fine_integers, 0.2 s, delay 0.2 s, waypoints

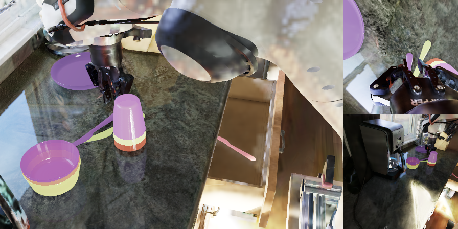R 564 -264 254, -4 3 -100, -93 36 5, 34. Camera 188 518 883, 22 -76 -62, -96 -28 0
56441,-26368,25375,17643,-25737,-714,3352

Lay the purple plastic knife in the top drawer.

56332,-26469,25144,17581,-25474,-1114,3309
